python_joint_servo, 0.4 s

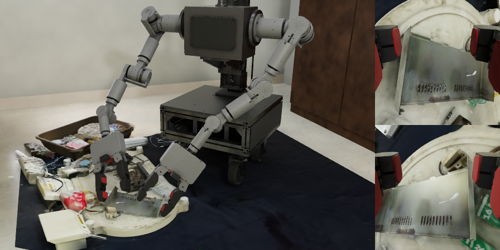R joints 136 -90 69 -3 -74 36 -77, 715 -200 89, 52 57 -64, 26 -82 -52, 106. L joints -111 -112 143 -25 28 19 -118, 676 -24 67, 52 -39 -76, 37 -70 61, 106. Torso joints 104. Base. Camera 1815 822 953, -81 -47 -34, -50 86 0
right.servo_j([2.375, -1.575, 1.200, -0.059, -1.283, 0.631, -1.352])
right.gripper.move(0.106)
left.servo_j([-1.938, -1.960, 2.497, -0.442, 0.491, 0.334, -2.051])
left.gripper.move(0.106)
torso.move(0.104)
base.move(0.000, 0.000, 0.000)

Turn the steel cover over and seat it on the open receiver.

right.servo_j([2.296, -1.517, 1.096, 0.153, -1.338, 0.619, -1.147])
left.servo_j([-1.915, -1.911, 2.550, -0.604, 0.371, 0.437, -1.970])
